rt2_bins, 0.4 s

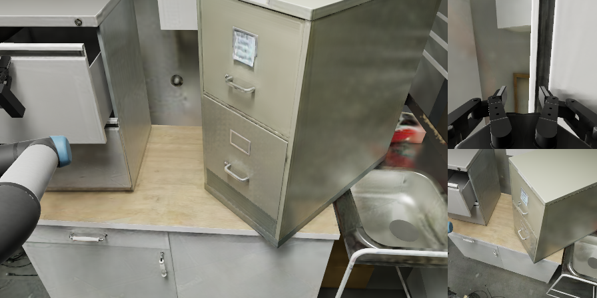R 577 279 645, 92 4 40, 40 2 -92, 50. Camera -208 -288 976, 79 3 -61, 4 -100 0

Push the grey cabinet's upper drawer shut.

0 125 128 126 128 128 128 106
